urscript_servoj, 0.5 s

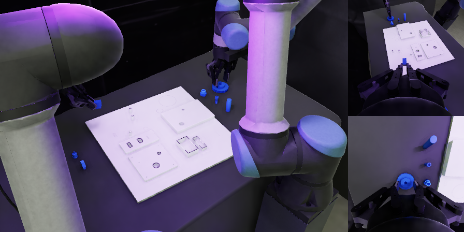R joints -214 -70 118 -138 -90 150, 493 -423 42, 0 0 -100, 8 100 0, 44. L joints -197 -65 99 -121 -126 98, 565 69 138, -22 -55 -81, -92 39 -2, 11. Camera -272 427 835, 59 -48 -65, -63 -77 0
servoj([-3.7322, -1.2255, 2.0651, -2.4085, -1.5705, 2.6215]) # right
rq_move(124) # right
servoj([-3.4322, -1.1261, 1.7292, -2.1080, -2.1980, 1.7084]) # left
rq_move(223) # left

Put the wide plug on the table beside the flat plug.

servoj([-3.4366, -1.0509, 1.6514, -1.8528, -1.9680, 2.2620]) # left
rq_move(255) # left
